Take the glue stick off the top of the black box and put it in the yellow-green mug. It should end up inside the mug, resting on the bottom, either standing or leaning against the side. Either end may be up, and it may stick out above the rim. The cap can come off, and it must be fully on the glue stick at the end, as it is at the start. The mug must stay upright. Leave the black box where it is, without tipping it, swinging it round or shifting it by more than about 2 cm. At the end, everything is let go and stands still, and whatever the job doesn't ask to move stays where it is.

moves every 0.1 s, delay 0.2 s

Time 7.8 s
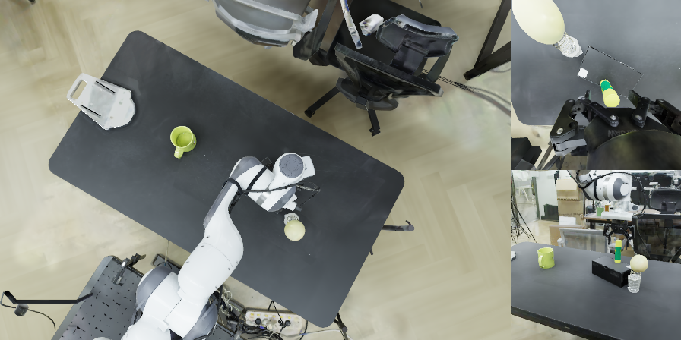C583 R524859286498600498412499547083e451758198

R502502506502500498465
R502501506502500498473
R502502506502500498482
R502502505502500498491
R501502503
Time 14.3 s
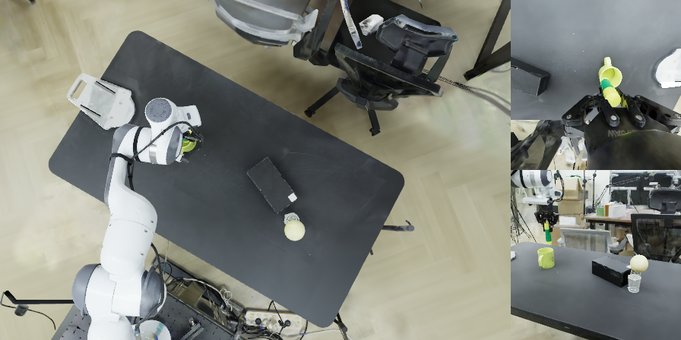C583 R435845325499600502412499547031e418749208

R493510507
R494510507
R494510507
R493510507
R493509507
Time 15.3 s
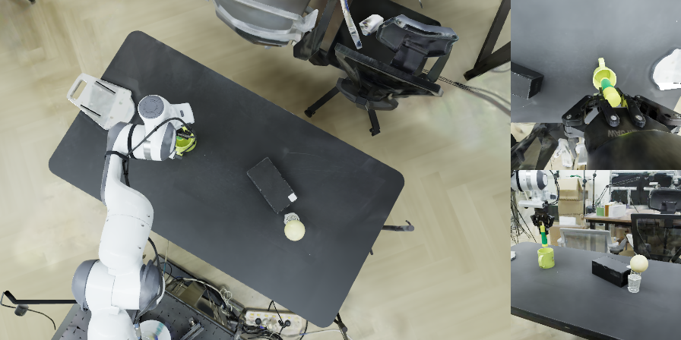C583 R430849327499600501412499547031e416753210

R499503505
R499502504
R500500504
R500498504
R500497502
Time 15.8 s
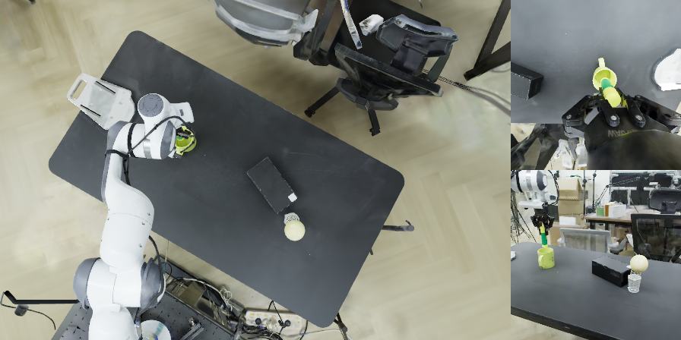C583 R430850328500600500412500548031e416755211

R500497501
hold
hold
hold
hold
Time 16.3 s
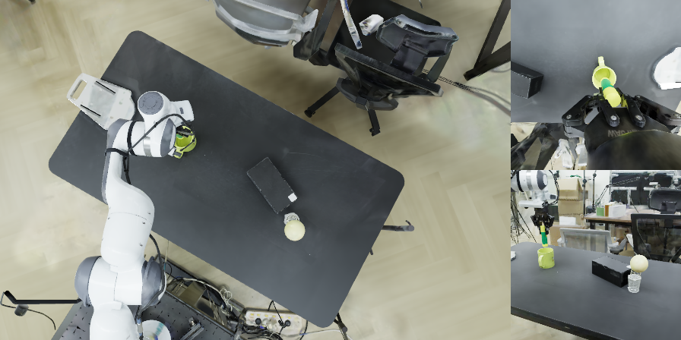C583 R430849329500600500412500548031e416756212

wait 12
R499508499
R498517499
R498531499
R498542502
R499548505
R501547507
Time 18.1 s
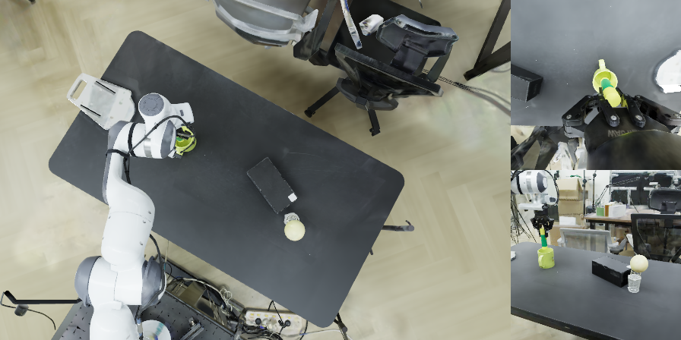C583 R429855327500600498412501547031e416757213

R502541508
R502529509
R502523509
R502518509503500499490
R502517509503500499490
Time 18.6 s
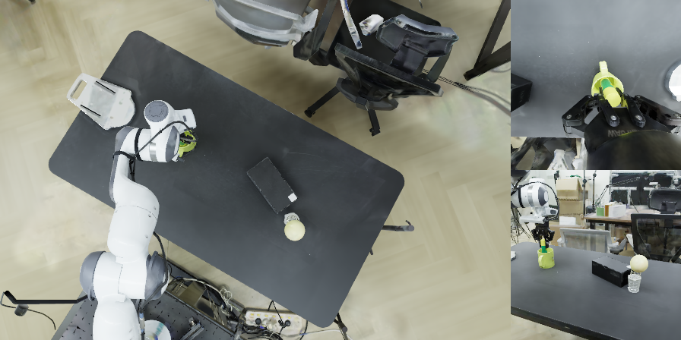C583 R429868326499600497412501547031e417762215

R502516509
R502515509
R503512509
R503512509
R503512509
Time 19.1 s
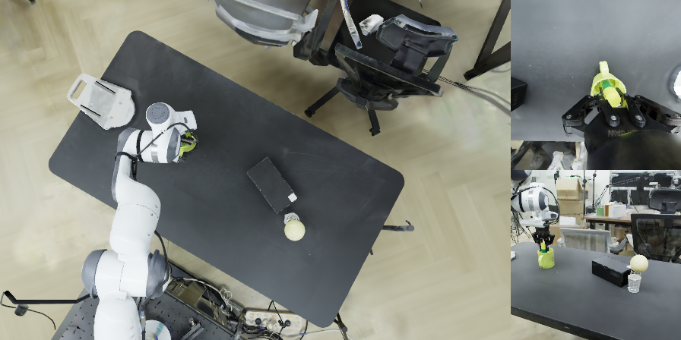C583 R429873326499600498412501547031e417764216

R503513509
R503511509
R503509509
R503506510
R503504510
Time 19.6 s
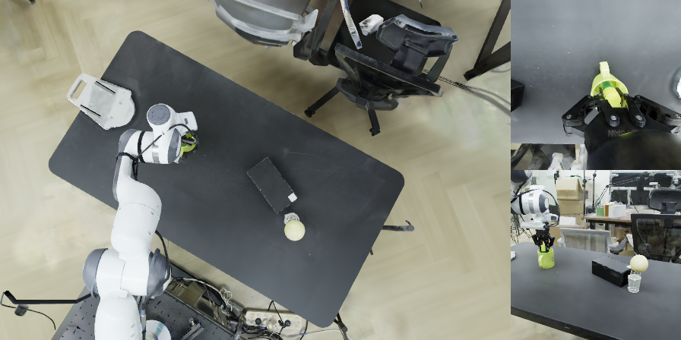C583 R429876326499600497412500547031e417765216

R503504509
R503503507
R502502504
R502501502
hold
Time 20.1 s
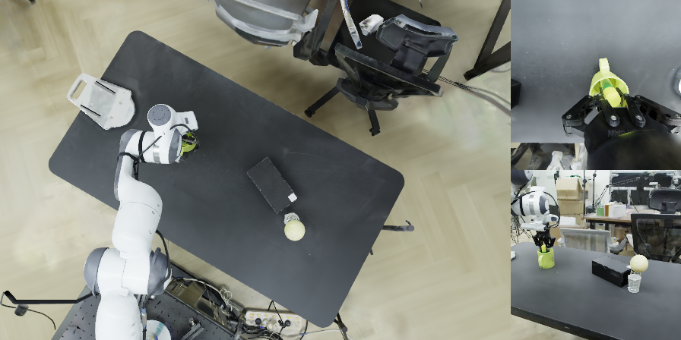C583 R429877328500600500412500547031e417767217

hold
hold
R500499499500500500514
R500499499500500500511
R499499499500500500511
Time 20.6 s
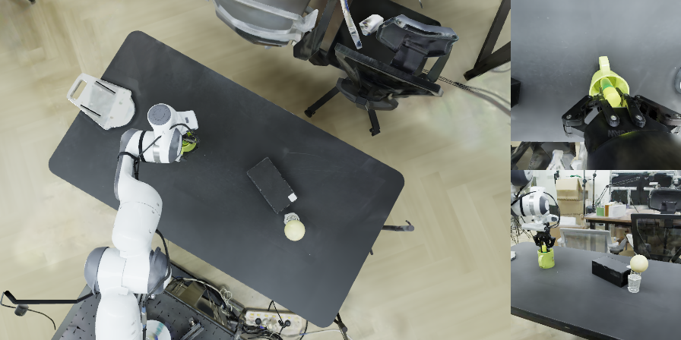C583 R429877328500600500412500547031e417767217

R499499499500500500506
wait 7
R500493498
R500486498
R500472498
R500461497
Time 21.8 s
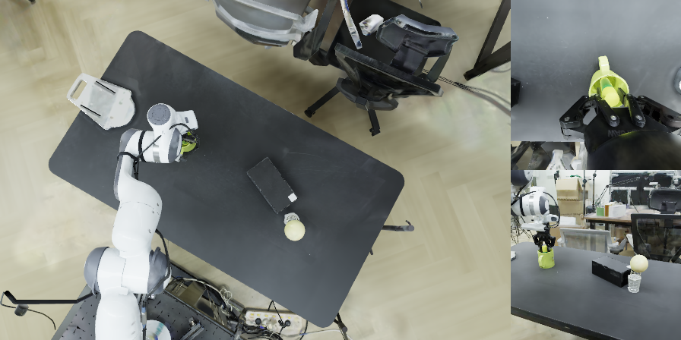C583 R429876329500600501412500547042e417766217

R500449494
R499442490497500501500
R498441488496500501540
R498444488496500502540
R497455488496500502540
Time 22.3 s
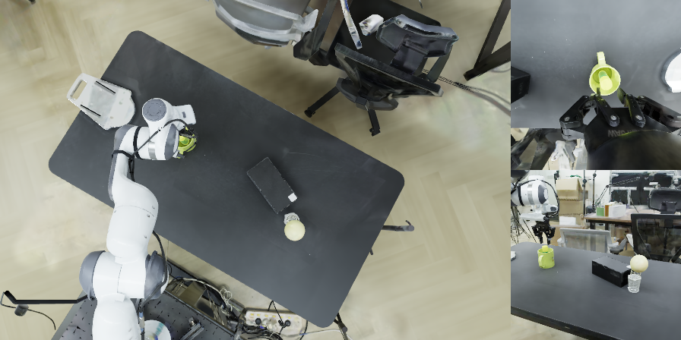C583 R430862331501600503412500547042e416761215

R497466490496500502533
R496481491497500502525
R496491493497500502517
R496498493497500503508
R496500493497500503500
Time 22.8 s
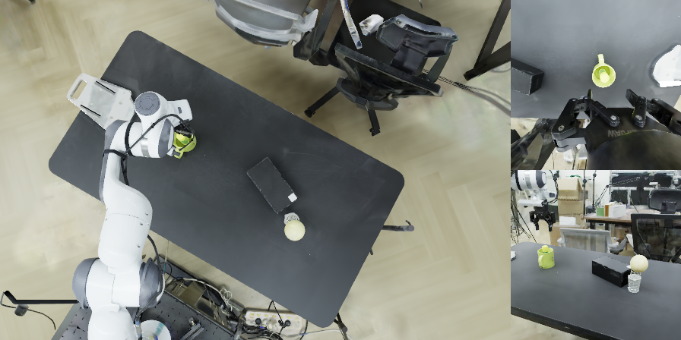C583 R430847330502600503412501547085e416754211

R496500493497500503500
R496500493497500503500
R496499495498500502500
R497499497
R498498499
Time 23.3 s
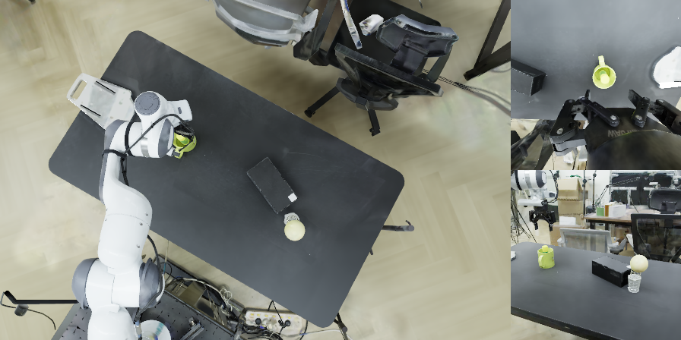C583 R430847328502600500412501547085e416754211

R498498500
R499498500
hold
hold
hold
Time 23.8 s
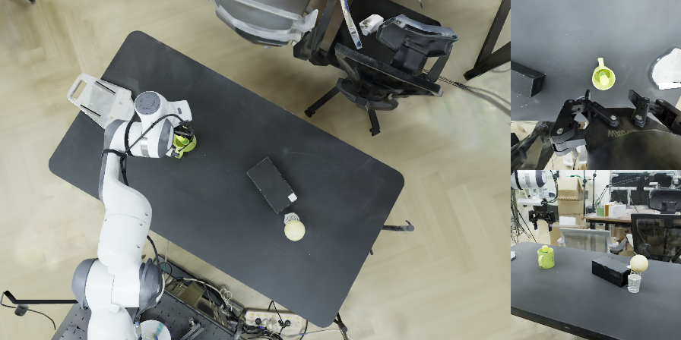C583 R429847328501600500412501548085e416754211

hold
hold
hold
hold
hold
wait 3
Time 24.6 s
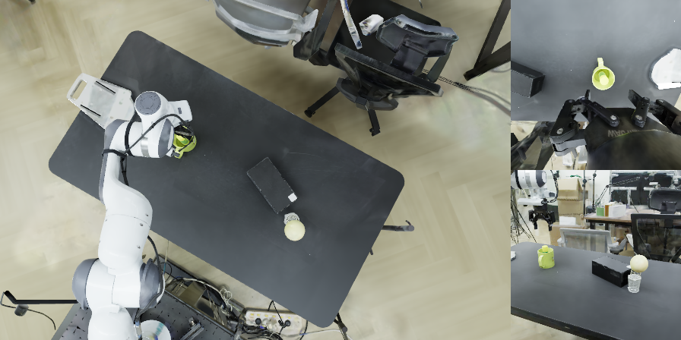C583 R429846328500600500412500547085e416754211

hold
hold
hold
hold
hold
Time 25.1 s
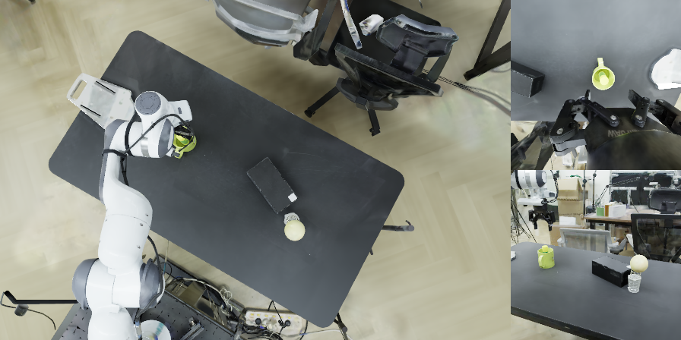C583 R429846328500600500412500547085e416754211

hold
hold
hold
hold
hold
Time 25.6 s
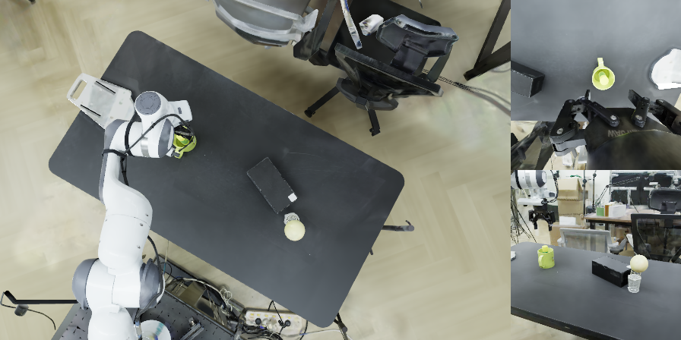C583 R429846328500600500412500547085e416754211

done
